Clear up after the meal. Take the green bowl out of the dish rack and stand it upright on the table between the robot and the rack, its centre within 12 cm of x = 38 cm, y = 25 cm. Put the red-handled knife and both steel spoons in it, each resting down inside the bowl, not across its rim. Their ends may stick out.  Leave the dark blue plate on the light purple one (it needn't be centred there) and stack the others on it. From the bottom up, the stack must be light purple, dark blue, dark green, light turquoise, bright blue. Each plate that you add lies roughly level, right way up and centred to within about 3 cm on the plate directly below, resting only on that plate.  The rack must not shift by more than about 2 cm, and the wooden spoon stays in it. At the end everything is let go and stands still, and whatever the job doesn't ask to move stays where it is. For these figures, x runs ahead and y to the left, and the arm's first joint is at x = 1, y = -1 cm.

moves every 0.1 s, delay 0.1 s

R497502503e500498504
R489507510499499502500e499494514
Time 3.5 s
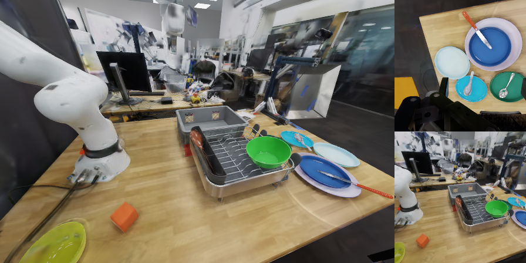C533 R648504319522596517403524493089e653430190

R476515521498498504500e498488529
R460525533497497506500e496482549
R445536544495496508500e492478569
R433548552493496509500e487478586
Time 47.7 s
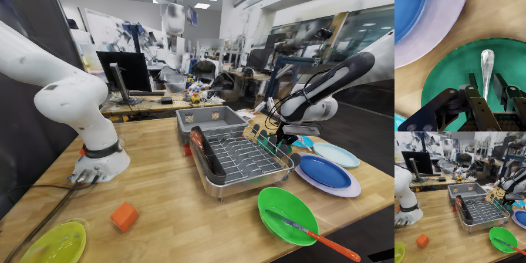C533 R615614384502600499401502517028e623474295

R498503504
R498500501
R498499500
R499498499
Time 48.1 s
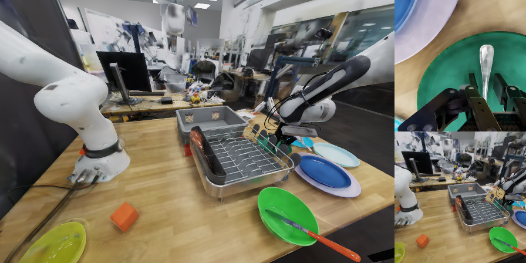C533 R614616386500600500402500518028e624476296

R500499498
R501499498
R501499498
R501499498
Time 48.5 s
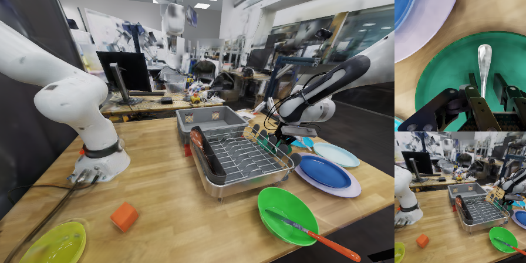C533 R614616386500600500402500518028e624476296

R501499498
R501499498
R501499498
R501499498500500499473
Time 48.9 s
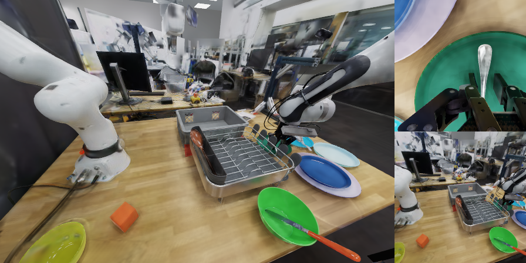C533 R614616386500600500401500517028e624476296

R501499498500500499473
R501499498500500499476
R501499498500500499485
R501499498500500499491
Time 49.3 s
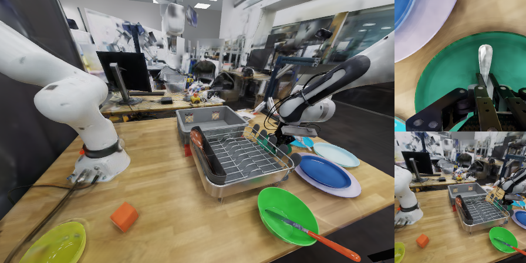C533 R614616386500600500401500517010e624476296

R501499498500500499491
R501499498500500499491
R501499499
R501499499
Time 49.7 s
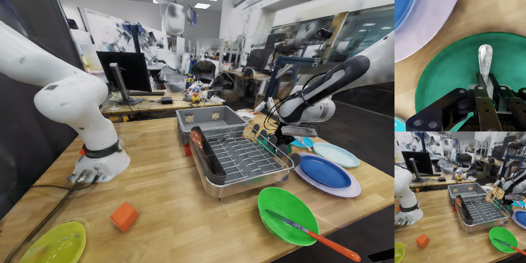C533 R614616386500600500401500517010e623476296

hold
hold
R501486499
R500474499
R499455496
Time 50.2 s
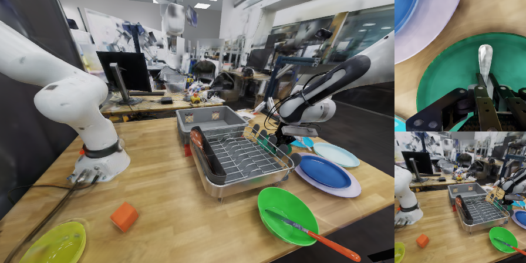C533 R614615386501600500401501517010e623474295

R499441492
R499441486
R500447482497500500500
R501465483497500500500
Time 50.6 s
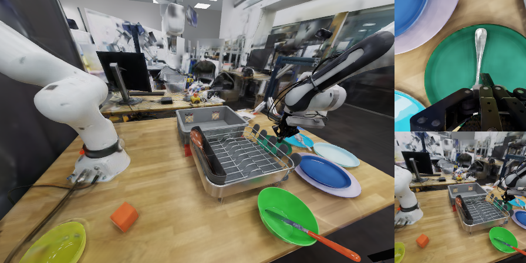C533 R614601386500600503401499517000e624466291

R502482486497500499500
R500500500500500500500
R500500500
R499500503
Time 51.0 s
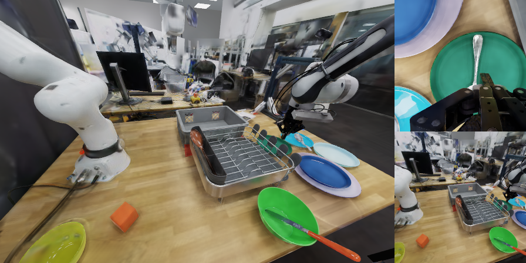C533 R614594383499600502401498517000e625459288

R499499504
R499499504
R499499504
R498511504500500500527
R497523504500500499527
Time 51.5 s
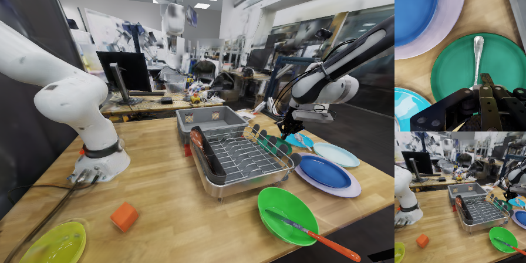C533 R614595383499600502401499517002e625460288

R497534504499500499524
R496541505499500499515
R496540507499500499507
R496535511
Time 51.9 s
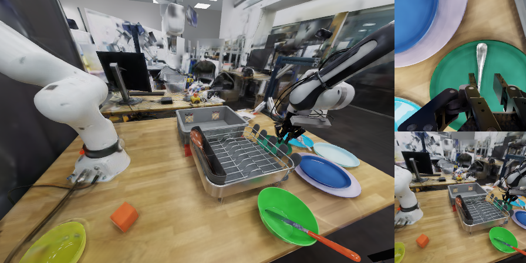C533 R614602381500600500401500516028e624462289

R496525513
R496520514
R496517514
R495517513
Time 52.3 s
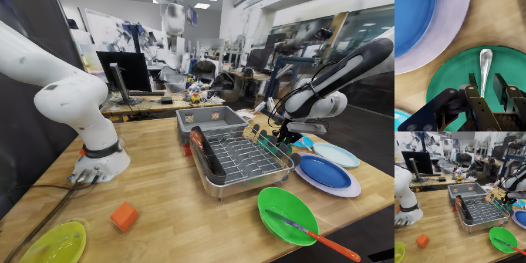C533 R614608380501600500401501516028e623467292

R496517512
R496516512
R496516512
R496516512
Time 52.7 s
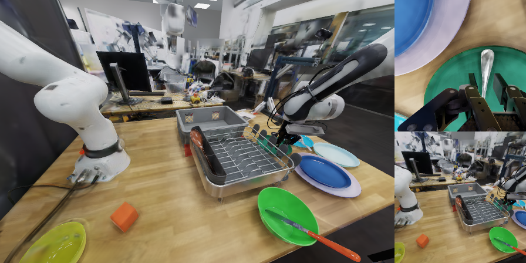C533 R614611381502600500401502516028e622469293

R495515512
R495513511
R495511511
R496509511
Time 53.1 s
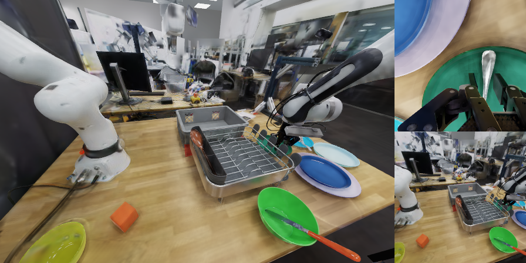C533 R614613381502600500401502516028e622470293

R496508511
R496507511
R496507511
R497507509
